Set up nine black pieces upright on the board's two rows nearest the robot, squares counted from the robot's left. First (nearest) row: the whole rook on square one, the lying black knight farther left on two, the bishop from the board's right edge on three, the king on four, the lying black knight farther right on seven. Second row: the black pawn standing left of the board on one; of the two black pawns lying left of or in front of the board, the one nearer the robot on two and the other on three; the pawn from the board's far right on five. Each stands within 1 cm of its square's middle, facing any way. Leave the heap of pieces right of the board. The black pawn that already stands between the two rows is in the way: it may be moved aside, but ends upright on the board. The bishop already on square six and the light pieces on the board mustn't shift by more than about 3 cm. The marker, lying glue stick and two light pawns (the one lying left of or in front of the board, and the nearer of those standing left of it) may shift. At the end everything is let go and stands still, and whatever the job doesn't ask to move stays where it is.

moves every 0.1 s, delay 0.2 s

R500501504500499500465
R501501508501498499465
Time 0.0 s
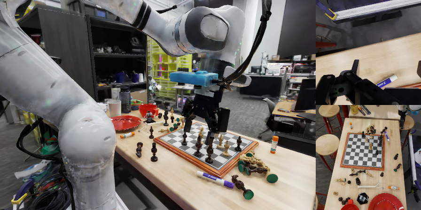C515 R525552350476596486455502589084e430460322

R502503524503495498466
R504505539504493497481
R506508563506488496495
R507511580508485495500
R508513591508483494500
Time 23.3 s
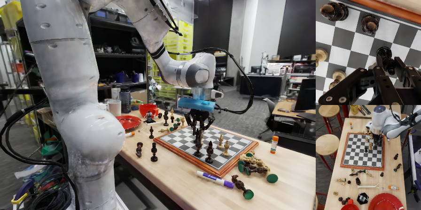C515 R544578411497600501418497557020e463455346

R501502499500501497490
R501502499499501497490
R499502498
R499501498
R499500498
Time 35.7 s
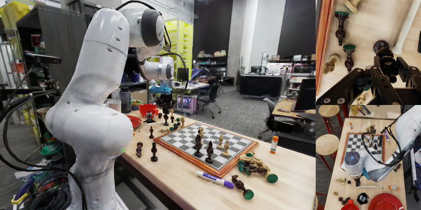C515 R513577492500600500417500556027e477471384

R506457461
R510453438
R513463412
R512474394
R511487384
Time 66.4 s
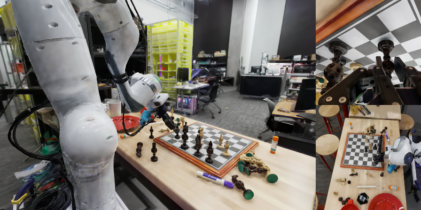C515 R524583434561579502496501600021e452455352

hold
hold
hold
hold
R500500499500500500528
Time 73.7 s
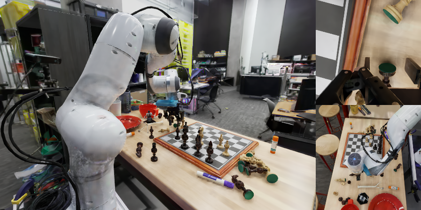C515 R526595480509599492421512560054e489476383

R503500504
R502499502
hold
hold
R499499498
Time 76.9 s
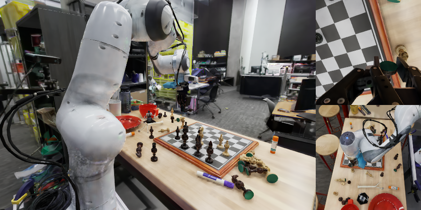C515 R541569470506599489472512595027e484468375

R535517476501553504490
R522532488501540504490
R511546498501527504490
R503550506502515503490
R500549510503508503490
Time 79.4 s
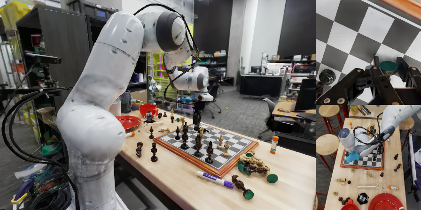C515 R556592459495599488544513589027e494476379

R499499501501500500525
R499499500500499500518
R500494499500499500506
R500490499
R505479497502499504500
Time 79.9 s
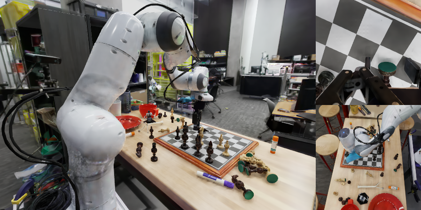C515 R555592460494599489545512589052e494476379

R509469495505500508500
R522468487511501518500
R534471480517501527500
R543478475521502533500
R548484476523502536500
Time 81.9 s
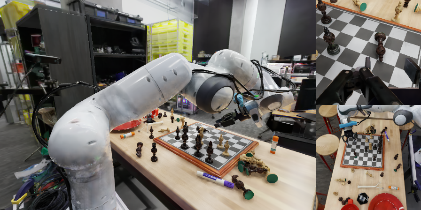C515 R578580449425555537544499590052e529513366

R501501498
R501501499
R500501499
hold
hold
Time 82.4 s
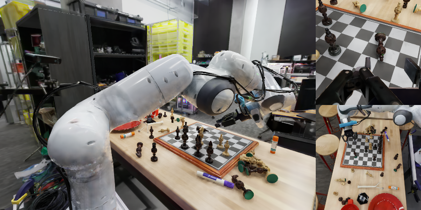C515 R578579448424554538545500589052e529514366

hold
hold
hold
R497502501
R494504502
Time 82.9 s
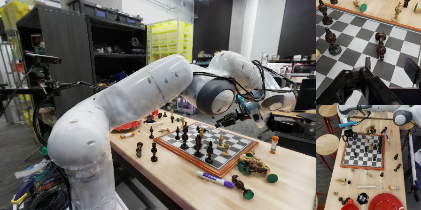C515 R578579448424554537545501590052e529514366

R486510506
R479516510
R472521513
R467521513
R468517510
R471513507
R478509504
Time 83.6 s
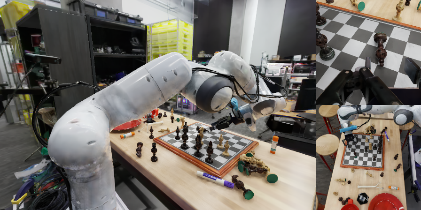C515 R572586453424553537545502589052e528512367

R482506502
R487503501502501498500
R490502500503501498500
R493500500503501499500
R495498500503501499500
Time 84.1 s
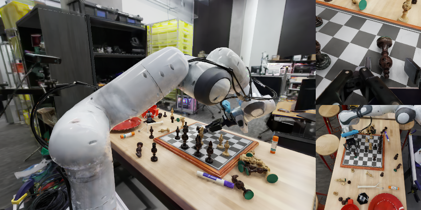C515 R566590455424554535544503590052e527508367

R496498500503501499500
R497498500503501499500
R497498500503502499500
R496498499
R496499497
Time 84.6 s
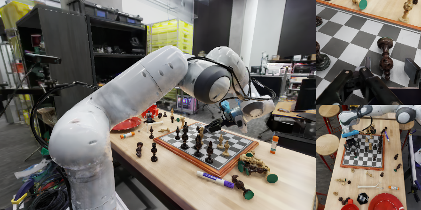C515 R565590456424554536543502590052e526507367

R497500497
R498501498
hold
hold
R501501502
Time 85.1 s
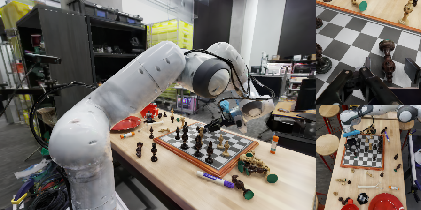C515 R564590455425554537545500589052e525503367

R501501502
R502500502
R502500501
R502501501
R502500501
R502500501
R502500501
R501501501
R501501501
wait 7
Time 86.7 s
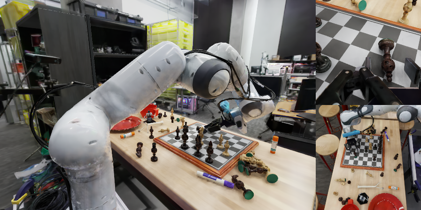C515 R564590455425554538545500589052e525504367

hold
hold
R499499500500499500460
R499499500500499500460
R500499500500500500460
R500500500499500500463
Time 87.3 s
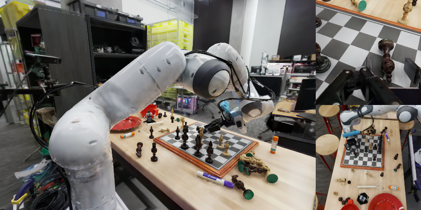C515 R564590455425554538545500589044e525504367

R500500499499500500478
R500500499499500500479
R500495499499500500479
R500491499499500500479
R500474499
R500458500
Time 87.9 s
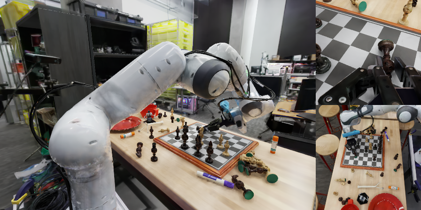C515 R564589455425554537544500590021e525503367

R499433499
R499414499
R498402497
R497398496498502499490
R491402490492503492490
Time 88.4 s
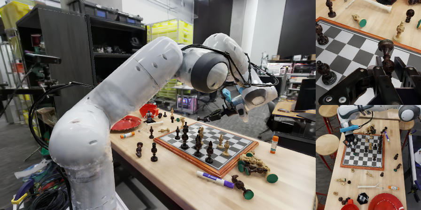C515 R565571456424554536543500590021e522498366

R484408485485504486490
R475427478477505478490
R467446471470505471490
R462469466467506466490
R462484463467508463490
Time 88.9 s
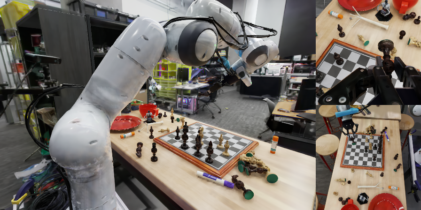C515 R562536454433568530546505589021e510482364

R463496460468509461490
R464502456469509461490
R466507455471510460490
R467510455472509460490
R468515455474509459490
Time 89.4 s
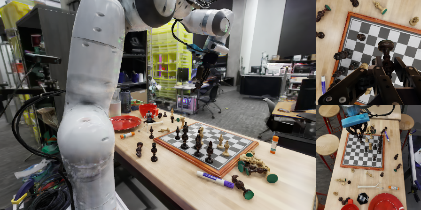C515 R549528446472596499557518580021e483463362

R469518456475508458490
R470531457477507457490
R471542458478506457490
R479564465484504466490
R488579472490501476490
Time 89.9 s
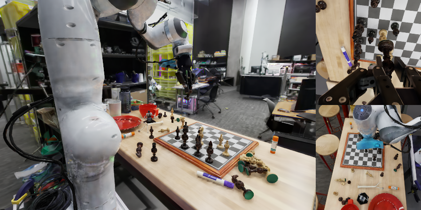C515 R536534434518592464574511567021e464456357

R499586479495500486490
R506586485498499493490
R508574492499499496490
R507562496
R507543497
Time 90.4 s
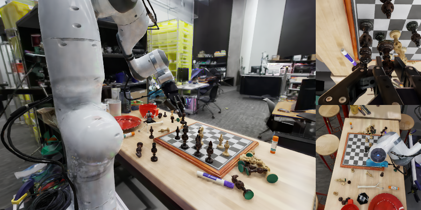C515 R530563427538580453577501564021e462457359

R506528497
R506514496
R506505496501498497490
R505501496501498497490
R505500496501498497490
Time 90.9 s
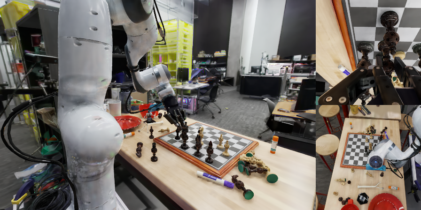C515 R530577427537580452577502563021e470459364

R505500496501498497490
R505500496501498497490
R504500495
R502499494
R501498495
R500496497
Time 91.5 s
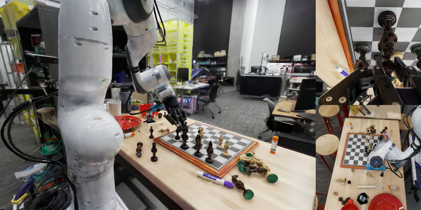C515 R531578427539579453577501564021e470459364

R500496498
R500497499
hold
hold
hold
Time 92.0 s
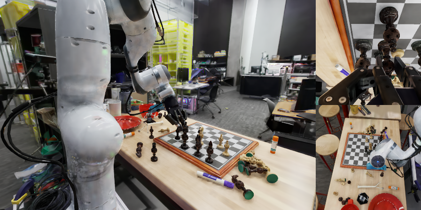C515 R531577426540579454576499565021e469459363

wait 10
R500504501
R500507501
R500512501
R500516501
R501517500
R502516500
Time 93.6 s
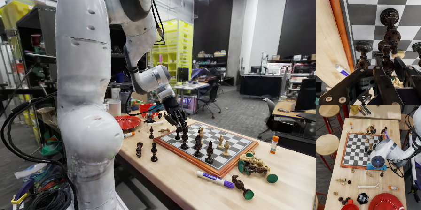C515 R531578426540579454576500565021e469459363

R502512500
R502509500
R502505500
R503503501
R503502500
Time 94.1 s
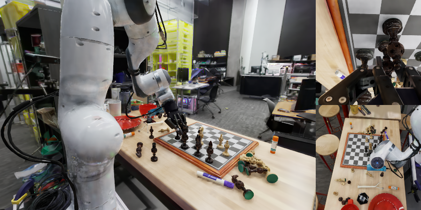C515 R531583426539580453576501565021e471460365

R503502500
R503502500
R503502500
R502502500
hold
hold
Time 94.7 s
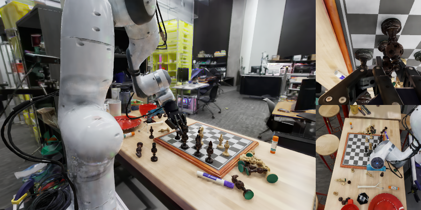C515 R531583426540579454576500565021e472460365

hold
hold
hold
R499499501500500500518
R499499501500500500518
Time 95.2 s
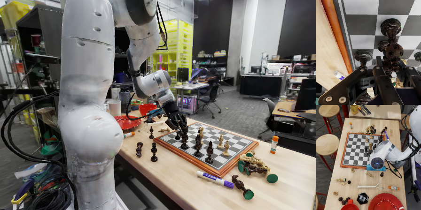C515 R532584426540579453576500565021e472460366

R499499501500500500518
R499499501500500500512
R497496503
R496493505
R492483509
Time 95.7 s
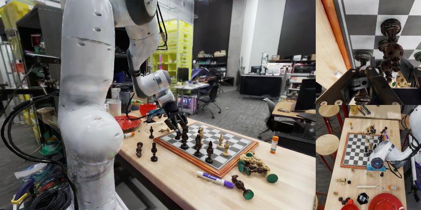C515 R531584426540579453576500565039e472460366

R489473513499500501500
R488455510496494506500
R486440506494487513500
R479442497491478520500
R472448490489471525500
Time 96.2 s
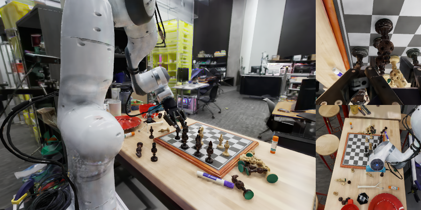C515 R530578430541579454574501568039e470460365

R464463484488467527500
R458476480488464529500
R454486477488463529500
R453491476489462528500
R453493476491461528500
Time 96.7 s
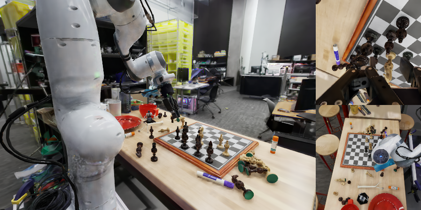C515 R522563430533584458538529588039e459456356

R453494477492461528500
R454494478494460528500
R454495479496460527500
R454497479497460527500
R454499480498459527500
